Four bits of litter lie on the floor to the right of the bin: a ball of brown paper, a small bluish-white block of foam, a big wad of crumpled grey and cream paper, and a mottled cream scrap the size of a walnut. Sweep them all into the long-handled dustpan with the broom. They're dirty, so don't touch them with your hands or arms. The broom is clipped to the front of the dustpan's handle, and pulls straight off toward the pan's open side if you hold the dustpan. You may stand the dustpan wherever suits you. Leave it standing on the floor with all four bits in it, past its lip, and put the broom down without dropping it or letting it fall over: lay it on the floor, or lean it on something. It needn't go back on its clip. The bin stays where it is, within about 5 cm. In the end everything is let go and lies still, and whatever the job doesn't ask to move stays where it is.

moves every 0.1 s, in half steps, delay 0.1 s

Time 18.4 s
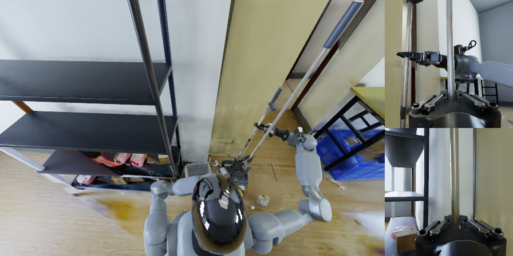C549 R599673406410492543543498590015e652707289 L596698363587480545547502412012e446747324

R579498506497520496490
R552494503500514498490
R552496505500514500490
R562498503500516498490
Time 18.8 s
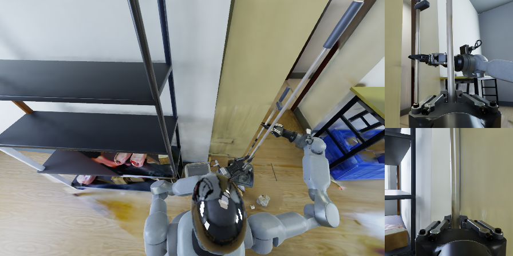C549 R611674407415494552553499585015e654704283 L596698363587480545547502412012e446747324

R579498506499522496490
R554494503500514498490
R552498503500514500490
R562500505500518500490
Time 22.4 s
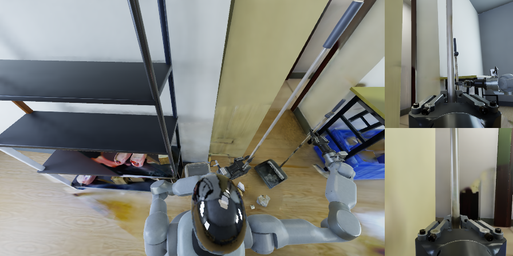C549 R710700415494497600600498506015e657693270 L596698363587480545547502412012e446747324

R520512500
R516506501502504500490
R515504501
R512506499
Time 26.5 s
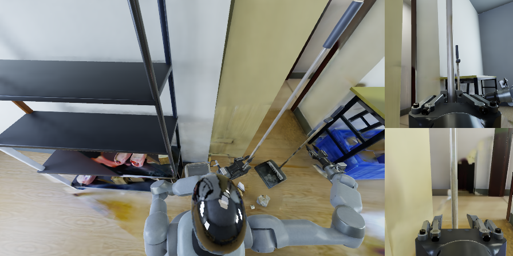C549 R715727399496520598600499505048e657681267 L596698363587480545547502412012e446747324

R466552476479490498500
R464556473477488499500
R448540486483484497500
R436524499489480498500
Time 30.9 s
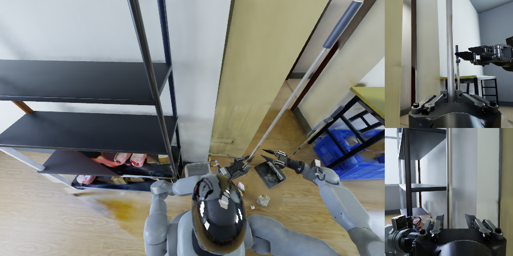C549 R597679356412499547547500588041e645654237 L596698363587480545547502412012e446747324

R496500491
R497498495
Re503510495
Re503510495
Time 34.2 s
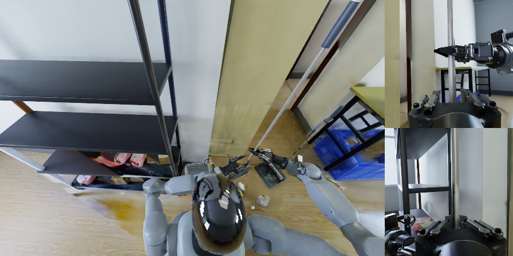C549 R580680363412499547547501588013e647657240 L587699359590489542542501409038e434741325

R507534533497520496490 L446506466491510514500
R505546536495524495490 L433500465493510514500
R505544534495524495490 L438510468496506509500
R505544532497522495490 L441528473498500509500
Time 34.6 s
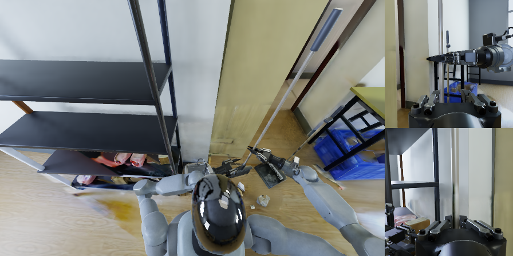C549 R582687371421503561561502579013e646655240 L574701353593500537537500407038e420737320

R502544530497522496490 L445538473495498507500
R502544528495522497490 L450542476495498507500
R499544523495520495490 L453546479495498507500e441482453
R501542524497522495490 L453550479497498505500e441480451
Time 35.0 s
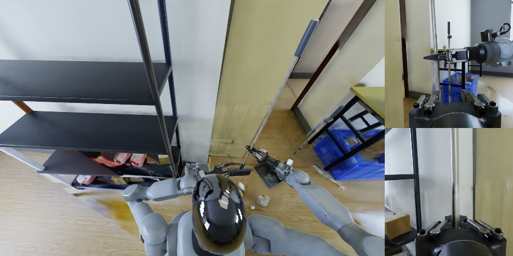C549 R583695378433507574574501568013e645653240 L563710349592506538539499408038e408734311

R499528515498514498490 L470536484
R494530509498512498490 L470538484497498505500
R500536518497520496490 L460544484497498507500
R495544517497520496490 L453554479495498507500
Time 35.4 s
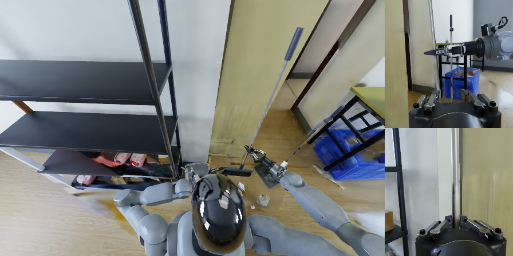C549 R585702383444510582583500556013e646652242 L555718346591510540540500408038e399731303

R491528508498512498490 L468536486
R491528508498512498490 L470536486497498505500
R499536515497518496490 L460544484497498505500
R493542514497520496490 L451556482495498507500
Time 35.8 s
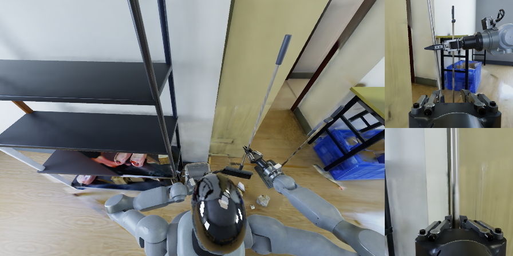C549 R586709386456512589589499545013e647653245 L547727344590514541542500409038e392727294

R489526508500512498490 L468538486495498505500e476488456
R485526505498512498490 L470536486497498505500e478488455
R494534511497518496490 L460542484497498505500
R488540509497518496490 L452554484495496507500
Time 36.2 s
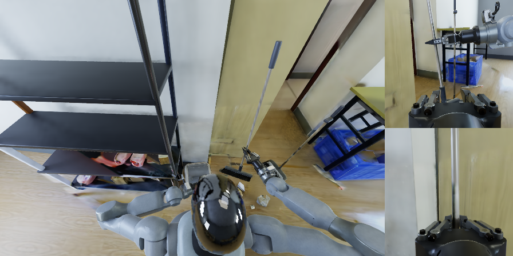C549 R586716388469515594595498532013e650657250 L539735342589518543543499410038e386722284

R487526505500512498490 L468536486
R484526503500512500490 L470536486496498503500
R491534504500518498490 L460544484497498505500
R484542503498518498490 L452560484493498508500
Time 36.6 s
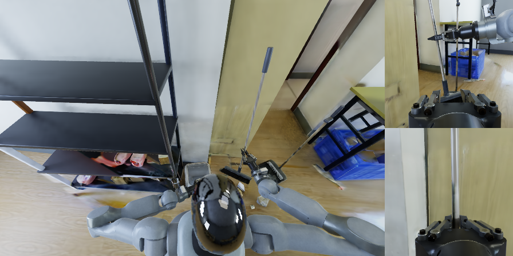C549 R587723390482517597598495519013e654666257 L532744339587522544545499411038e381715276

R482526502498510500490 L467540491495498505500
R482524502498512500490 L467540491497496505500
R490532502499518496490 L458546486497496505500
R482540502500520498490 L450560484495496507500
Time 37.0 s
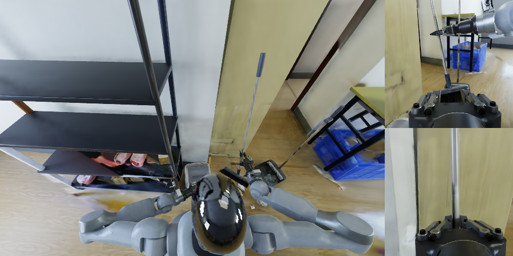C549 R587729390493519598599493508013e656679263 L525751337586525545547499411038e378709271

R482526502500512500490 L467542491497498507500
R479528498498510502490 L467542489495498505500
R491534498500518498490 L458546486495498505500
R485546497498522498490 L448560484496496509500
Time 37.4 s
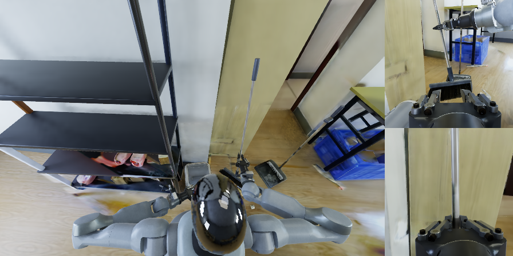C549 R586735390506520598599491496013e656698271 L517759335584529546548499412038e377702267

R483532497498514500490 L467540491497498507500
R481530496498512502490 L467540489497498505500
R491534494499518496490 L458546486497496505500
R484546493498520498490e441628523 L448562484493496508500
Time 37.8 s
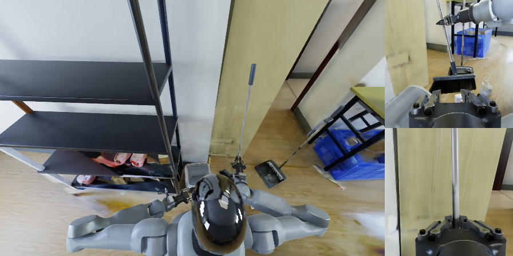C549 R585744389522522595597488480013e650720279 L508770332581534547550500413038e376697264

R483532495498514500490e452598506 L465542491495498505500
R487530495498516502490 L465542491497496505500
R492528491502518498490 L460544486497496505500
R484540491498516498490e404632453 L456550485495496507500
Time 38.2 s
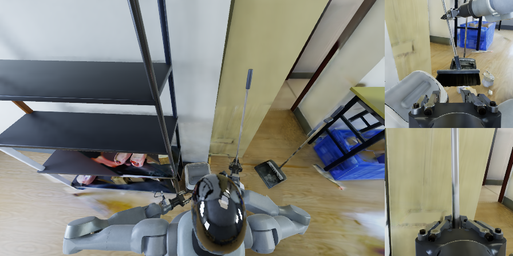C549 R583750388533522592594486469013e639740279 L500778330579538548552499415038e376694262

R490536490498516500490e402620443 L465540489497498507500
R497516495500512502490 L480524494
R495514495500510500490 L491510498
R496516493500512498490e434554469
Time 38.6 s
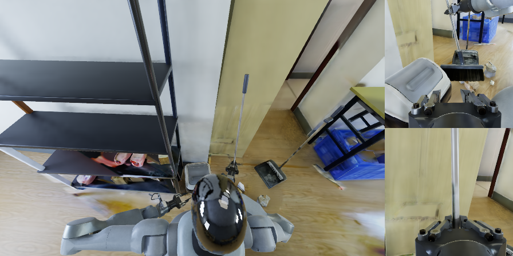C549 R582756386540523588591485462013e626756273 L496783329578541548553500415038e376693262

R494524491498512500490e429554464
R494520493500510500490
R495512495500508500490
R497512495500508498490e449530472
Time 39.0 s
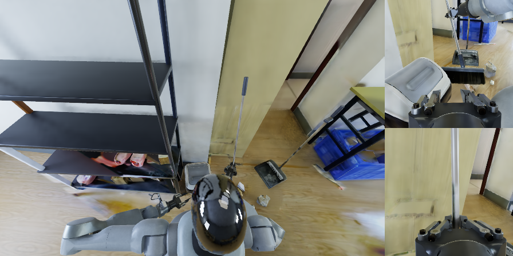C549 R581760385547524585588483456013e614765267 L495783329578541548553500415038e376693262

R497510495500506498490e444532465
R497514495500508500490
R499510494500508500490
R497504496e468514482
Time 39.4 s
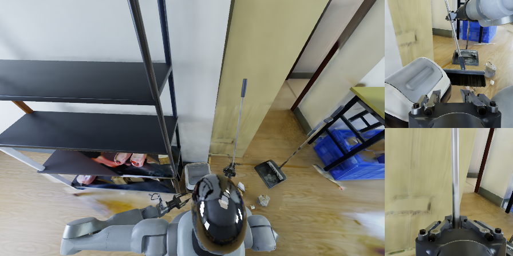C549 R581763383552524582586482451013e607769263 L495783329578541548553500415038e376693262

R498496498e478510482
hold
R500496500
R498496500
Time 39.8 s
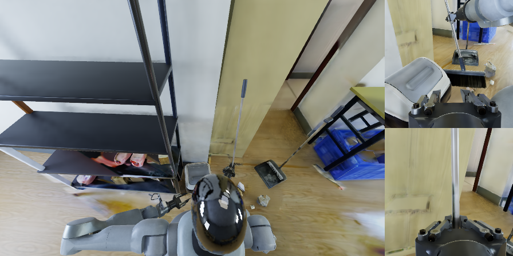C549 R581763383552524582585482451013e604770262 L495783329578541548553500415038e376693262

R500496500
hold
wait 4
R495528505
R490558510502498500490
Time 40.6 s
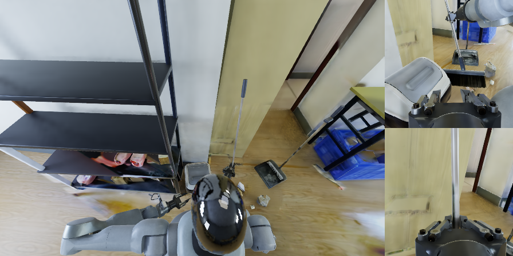C549 R580763384552523582585483451013e602771261 L495783329578541548553500415038e376693262

R489568508e472508463
R493568508e458512456
R495576507
R496568509500500500490
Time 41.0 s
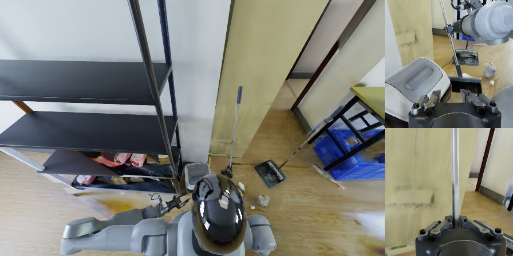C549 R578775386551523583586483452013e599771256 L495783329578541548553500415038e376693262

R517554513501500496490e490502482
R539544518e498498480
R565526519502502498490
R574506519501502496490
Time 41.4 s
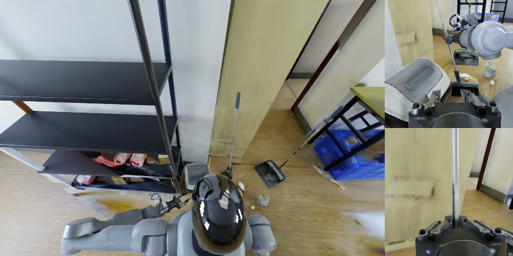C549 R582785389551521584586482452013e598771254 L495783329578541548553500415038e376693262

R571498516
R567498519501500496490e525488491
R574498519e527488490
R573498515503504495490
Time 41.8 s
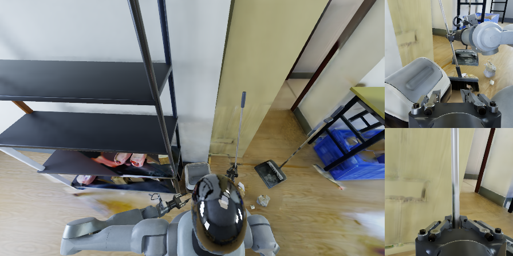C549 R597786393551520584586480453013e605769253 L495783329578541548553500415038e376693262

R571496516503504495490
R567498519
R567494517501500496490
R543496509
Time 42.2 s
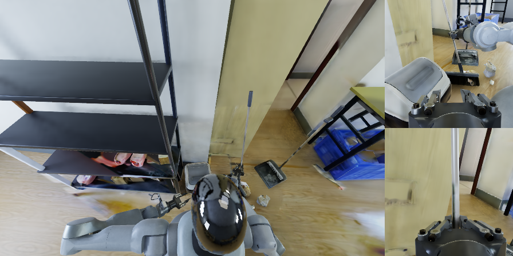C549 R609785396552517584585479452013e611766253 L495783329578541548553500415038e376693262

R534500507
R532500508502502500490
R536496507
R530498508
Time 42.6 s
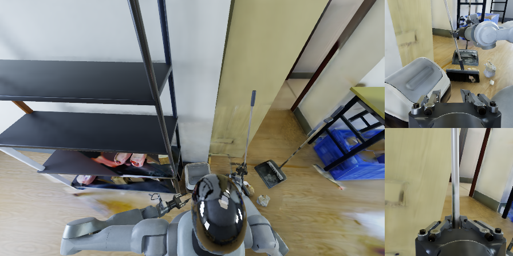C549 R615785398552516584584478451013e614764253 L495783329578541548553500415038e376693262

R524498507
R522496506502500498490
R520496506
R521498504e500500498
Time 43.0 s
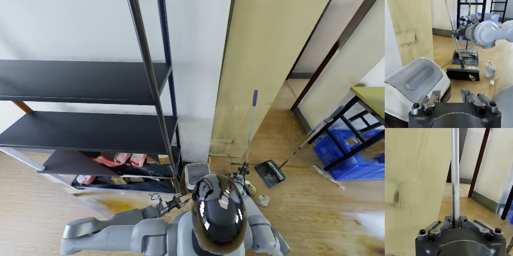C549 R618785399552515584585477452013e615763253 L495783329578541548553500415038e376693262

R521498504e497500496
R517498503
R509498502
R504500501
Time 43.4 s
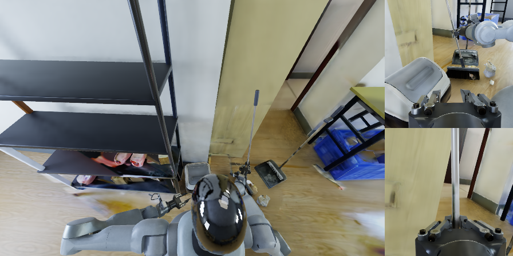C549 R621785399552515584584477452013e616763253 L495783329578541548553500415038e376693262

hold
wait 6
R523500514502484498490
R546500525502470498490
R576498529500470492490
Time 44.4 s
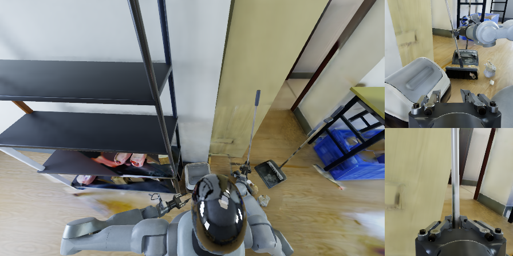C549 R623786403542515590590479461013e621759252 L495783329578541548553500415038e376693262

R578496533500472492490
R558498525501480494490
R559498527503492493490
R558502535503498493490
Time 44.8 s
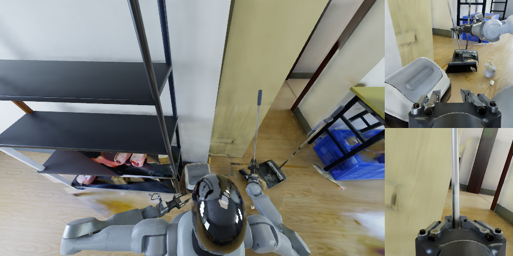C549 R634785408529512595594476474013e632750252 L495783329578541548553500415038e376693262

R561502536
R559500537501500496490e496508527
R559502539503500495490e492512530
R561500536503502495490
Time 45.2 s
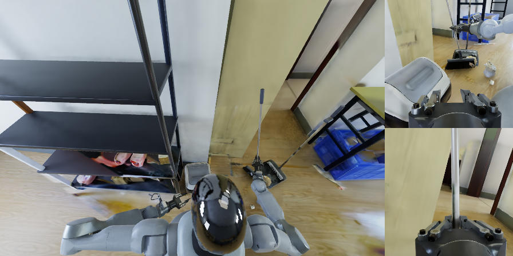C549 R645785416528510596593474475013e633750258 L495783329578541548553500415038e376693262

R559504537501502496490
R557504539501500496490
R543502528
R534482517
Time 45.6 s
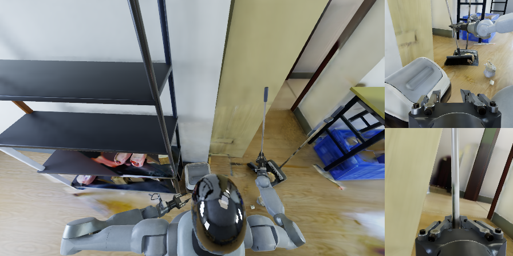C549 R657784424529507595592472474013e633750264 L495783329578541548553500415038e376693262

R528462515
R510420498
R486390481500500502490
R463390459501492504490e532456438
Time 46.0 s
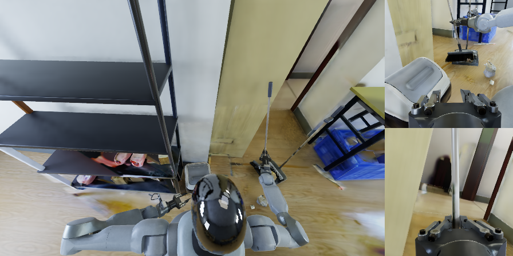C549 R659773423530509595592472474013e637745261 L495783329578541548553500415038e376693262

R457394444502486502490e533446424
R464410428500484500490
R465416420500482500490
R472436424500484500490
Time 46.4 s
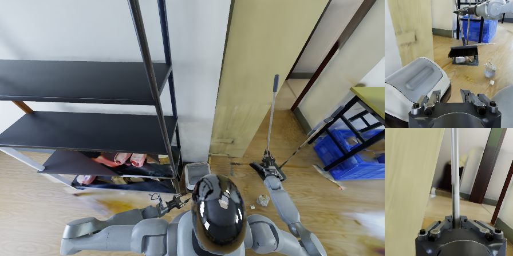C549 R653759411521511597595474483013e642736248 L495783329578541548553500415038e376693262

R479454431502486500490
R484468432502486500490e480484424
R493480455500492500490
R496484454500494502490
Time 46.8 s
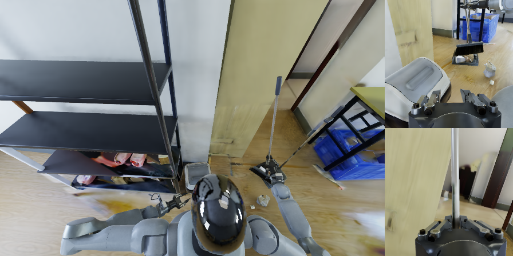C549 R648751398510511599596473493013e642728233 L495783329578541548553500415038e376693262

R487484439500488502490
R489488427500488502490
R496488452
R494494452500494500490
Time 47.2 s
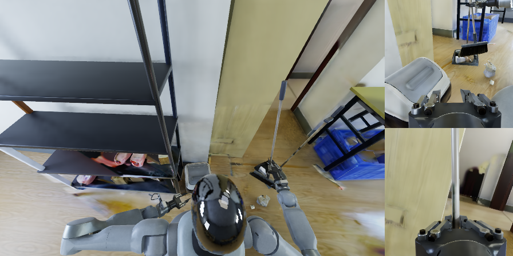C549 R646749385503511599597475500013e636724220 L495783329578541548553500415038e376693262

R485496438500488500490
R488500425498488500490
R496498450500494500490
R494498450500494500490e467494460
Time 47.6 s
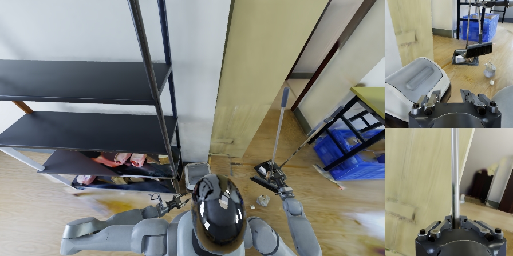C549 R643749374495512599596475508013e631721211 L495783329578541548553500415038e376693262

R485498438500488500490
R490502424498490500490
R498500449
R494498450500492502490
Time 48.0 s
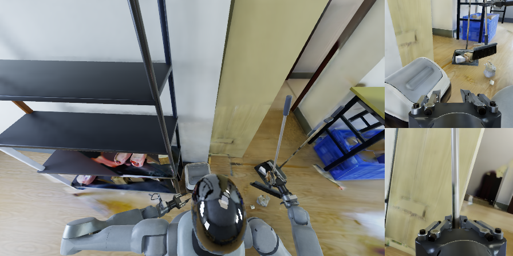C549 R640749363488512598595474515013e625718203 L495783329578541548553500415038e376693262

R485496438500486502490
R493504426498490500490
R500504449
R496502450498494500490
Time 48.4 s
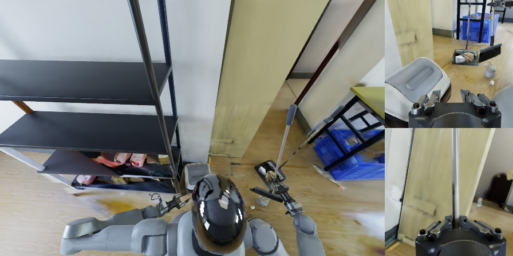C549 R637748352480512597594475523013e620714197 L495783329578541548553500415038e376693262

R487498437498488500490
R493502426498490500490e459484470
R500502449e469496478
R500500449500494502490
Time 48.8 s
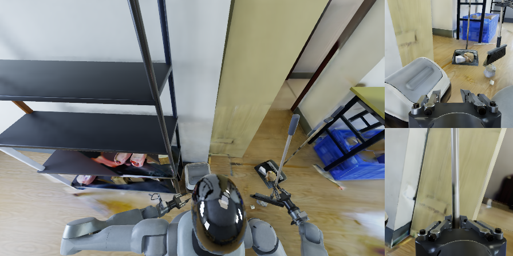C549 R634748340472513595592475531013e614710192 L495783329578541548553500415038e376693262

R489500437500488502490
R493504430498490500490
R498502449
R500500459498496500490e473504487
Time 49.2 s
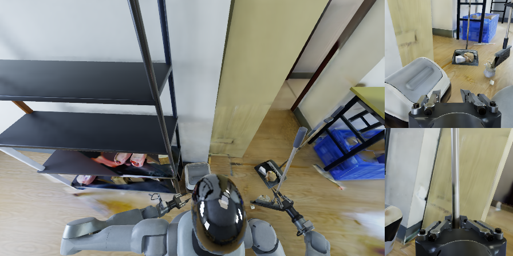C549 R631748329464513593589475538013e609707189 L495783329578541548553500415038e376693262

R496500460498494502490e473510489
R501498465500498502490
R500500471500498500490
R499500476500498500490
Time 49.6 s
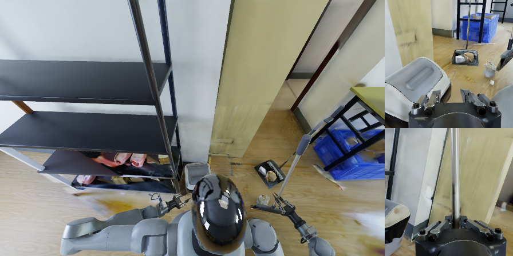C549 R629748321460514591587475542013e605708187 L495783329578541548553500415038e376693262

R500500480500498502490e483512495
R498500482e483518495
R503498483500500502490
R501498484
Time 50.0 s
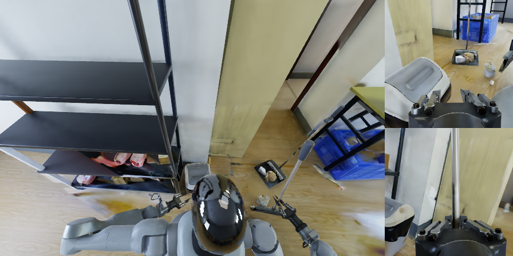C549 R629749317458514590587476544013e602709186 L495783329578541548553500415038e376693262

R501498484500498500490
R499500488e489510498
R503500495e492512500
hold
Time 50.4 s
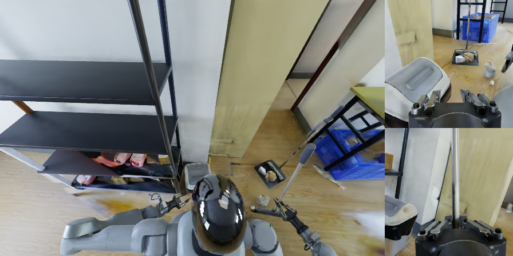C549 R628748316457514589586476545013e601710186 L495783329578541548553500415038e376693262

hold
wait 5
R496530499
R493558497500498502490
R491570498501496504490
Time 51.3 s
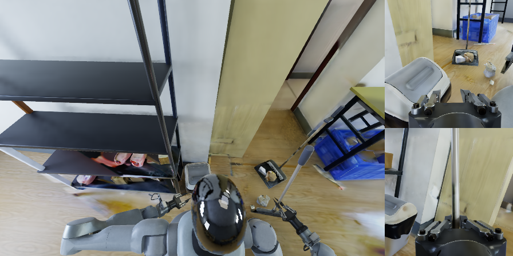C549 R628754315457513589586476545013e601714187 L495783329578541548553500415038e376693262

R492572500e496558519
R492574502501498504490e490562520
R496568501
R498572500
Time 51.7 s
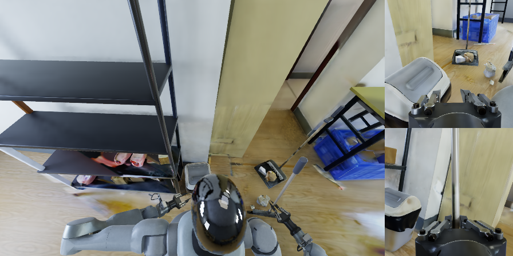C549 R627766315455512589586477546013e600722190 L495783329578541548553500415038e376693262

R498574500
R498570500
R501558524e499556533
R506550550e505566544
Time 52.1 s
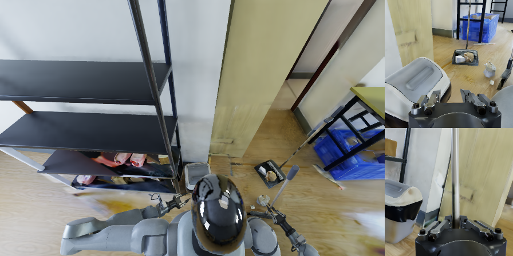C549 R627782316455513589586478546013e601731195 L495783329578541548553500415038e376693262

R504522540
R507508543504500499490
R510502559
R509498572
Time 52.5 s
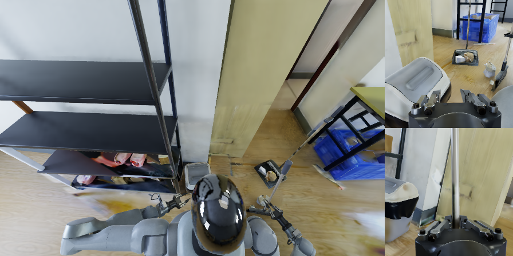C549 R629785324456511589586477545013e602739200 L495783329578541548553500415038e376693262

R507500570502498500490e518542547
R507500574504498499490e513548552
R511498571
R513498571
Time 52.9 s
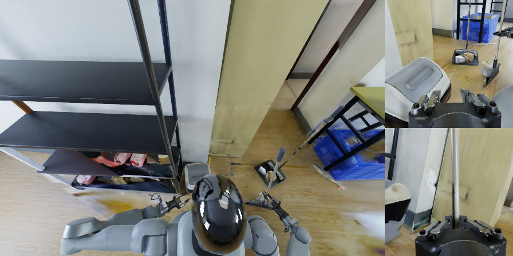C549 R631785340456509589586476545013e606748211 L495783329578541548553500415038e376693262

R511500573502498498490
R509498572e518532556
R507498570504504499490e502534549
R507498572504510499490
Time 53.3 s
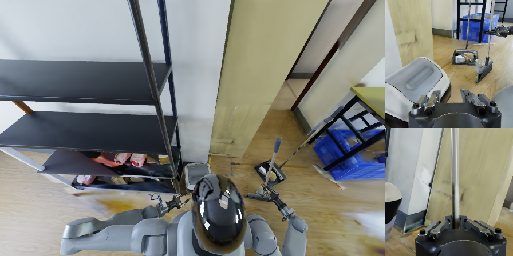C549 R633785353456509589586475545013e609752219 L495783329578541548553500415038e376693262

R502500557502510500490
R497498554502518500490
R497498562502532500490
R493494563504536499490
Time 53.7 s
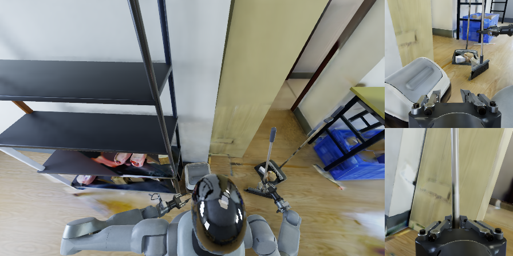C549 R636786367472508596592474529013e604758224 L495783329578541548553500415038e376693262

R490494559504534499490
R495494556502534500490
R497494556502534502490
R501494555502536500490e464518516
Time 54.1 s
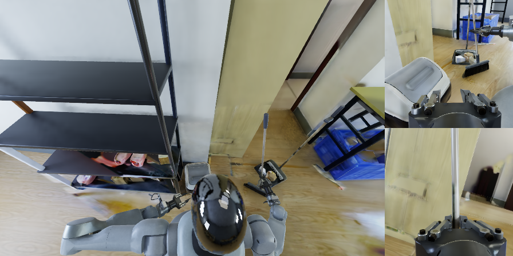C549 R638786378499508600596473503013e592765226 L495783329578541548553500415038e376693262

R503494554502536500490e479514519
R501496553502532498490
R507496552502534500490
R515496550502536500490e485522546
